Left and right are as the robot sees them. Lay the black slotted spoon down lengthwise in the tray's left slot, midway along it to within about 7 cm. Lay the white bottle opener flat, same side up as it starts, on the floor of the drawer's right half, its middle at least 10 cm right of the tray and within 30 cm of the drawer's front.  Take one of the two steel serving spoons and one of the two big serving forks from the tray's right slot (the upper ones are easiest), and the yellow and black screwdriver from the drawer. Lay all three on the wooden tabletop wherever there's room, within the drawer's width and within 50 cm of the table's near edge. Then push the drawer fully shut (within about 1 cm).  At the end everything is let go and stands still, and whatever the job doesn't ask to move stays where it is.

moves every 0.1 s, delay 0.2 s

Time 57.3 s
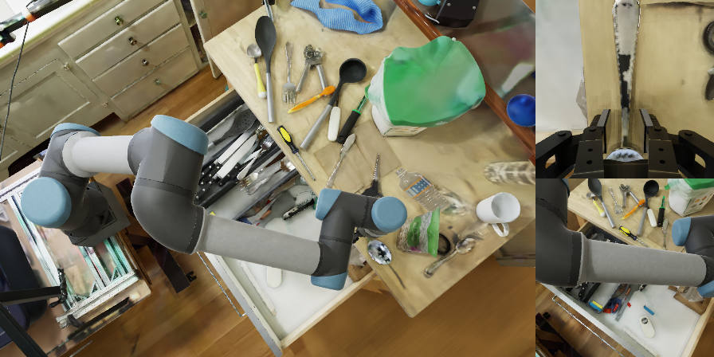C578 R567794273503600496581500559025

hold
hold
hold
hold
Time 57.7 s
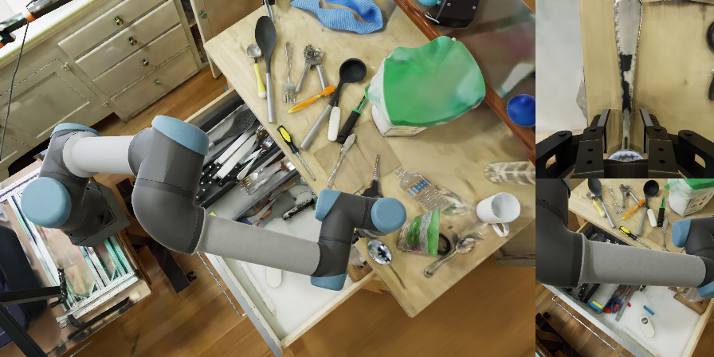C578 R567794273503600496581500559025

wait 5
R499493500
R499486500
R493475498499497500500
R488468495498495499500
R474471490497490498500
R464479487496487497500
R449491482495482495495
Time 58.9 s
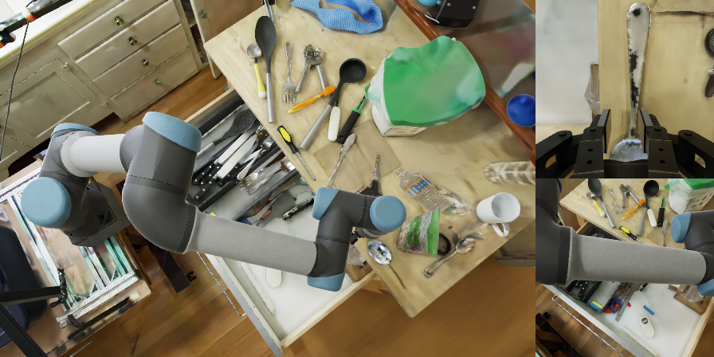C578 R564787272504600495578500562025

R441497479495479494495
R435501477495476493493
R435501477495476493500
R435501477496476493495
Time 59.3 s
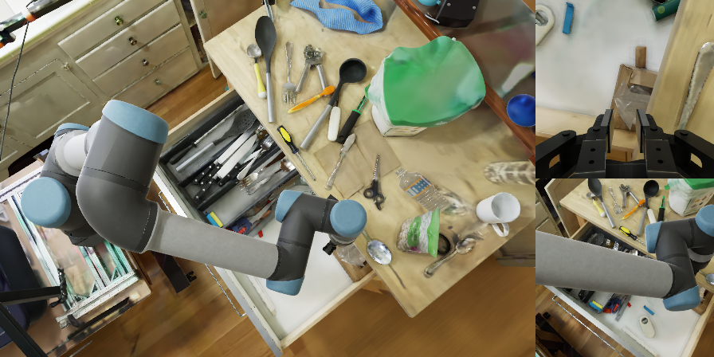C578 R545785266511599491562500578020

R434502477496476493500
R434502477497476492494
R434502478497476491500
R435501478498476491494
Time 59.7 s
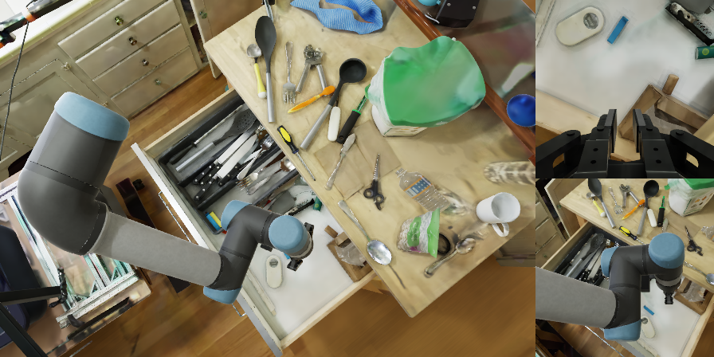C578 R521786257522597491536500593015

R435502478499475492500
R435502478500476492495
R435503478500476491500
R435502478500476491495
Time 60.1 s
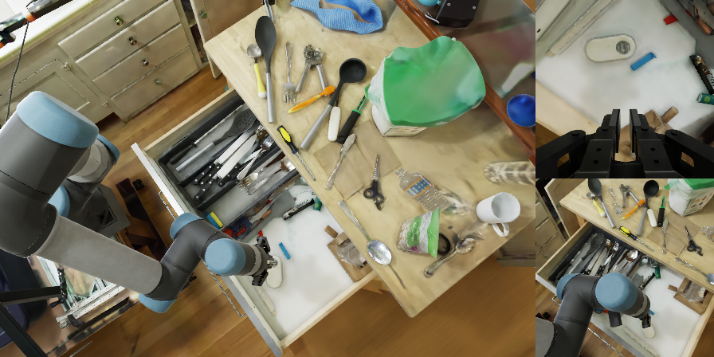C578 R497788249534594498506500600009

R434502478501476491500
R437507479502476492494
R439512481502477492500
R452524485502479493495
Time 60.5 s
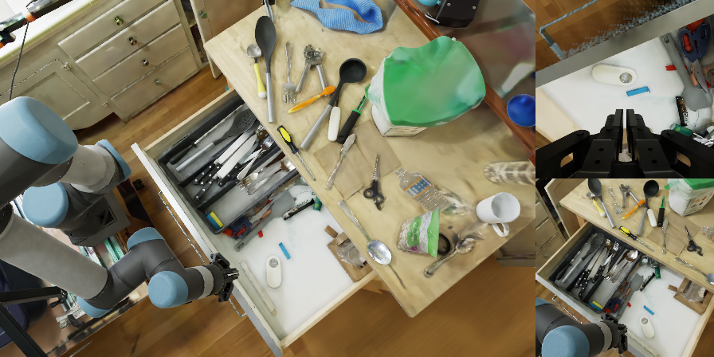C578 R472789242543590511476500597004

R462532489502482494500
R480547495502485495500
R489556499502488496500
R499556503502491497499
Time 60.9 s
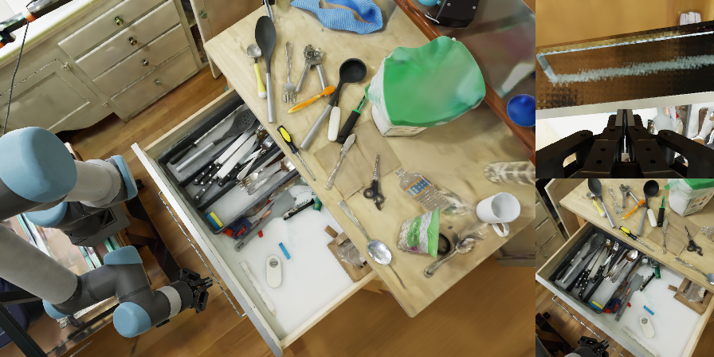C578 R456798236545586525452500588001

R502550504502493498499
R504535503501496499499
R503525502501497500499
R502511500
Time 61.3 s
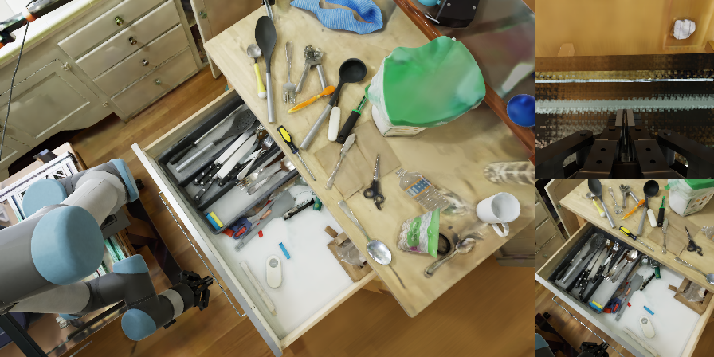C578 R454817237545583532442500582001

R501505500
hold
hold
hold
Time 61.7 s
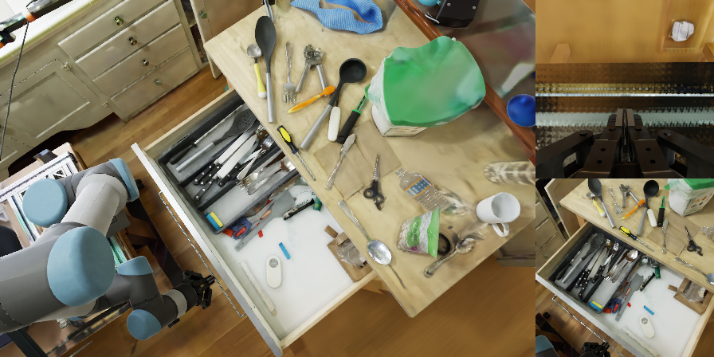C578 R455822237545583533441500581001

R505500504
R510500507
R515500510
R516500511
R523500517501500498499
R530500522501500497499
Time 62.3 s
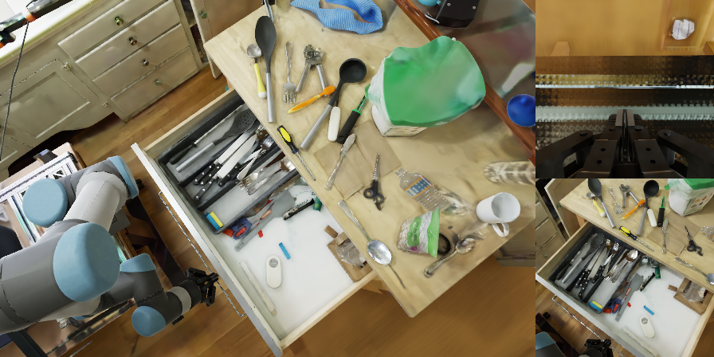C578 R458822240544583533441500580001

R539500529503500496499
R543499532503500496499
R545500533505500494499
R545500533505500493499
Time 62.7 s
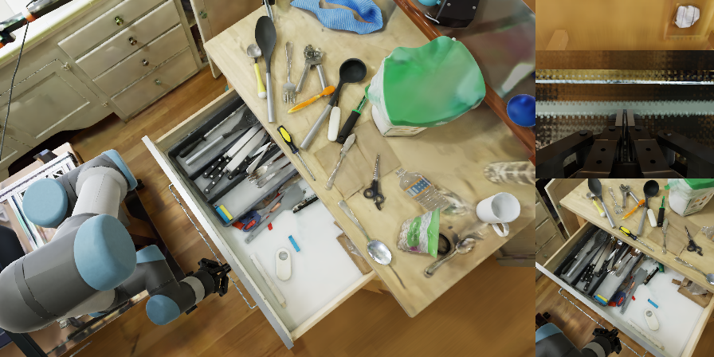C578 R469822248547581534441500581001

R545500533507500492499
R545500534507500491499
R545500534507500490499
R545500534507500490499
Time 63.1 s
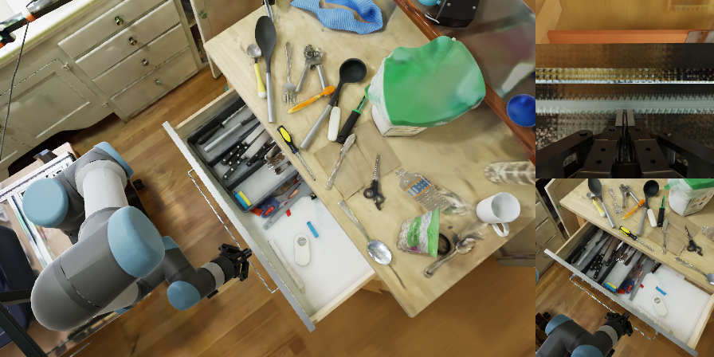C578 R485822259554574539441500581001

R545500534507500491499
R545500533507499491499
R544500533507499491499
R544500533507500491499
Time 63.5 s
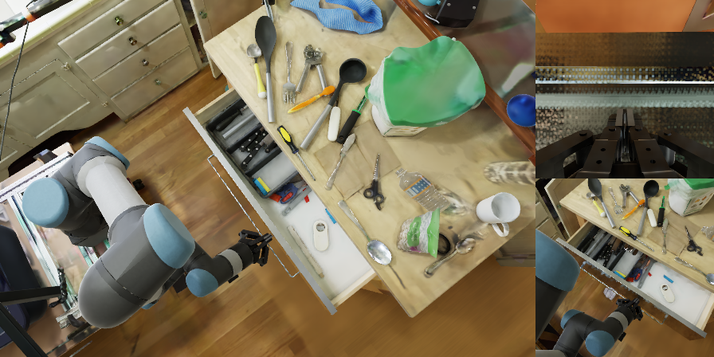C578 R501822271562564545441500581001

R544500534506500492499
R544500534505500493499
R544500534503499496499
R544499533
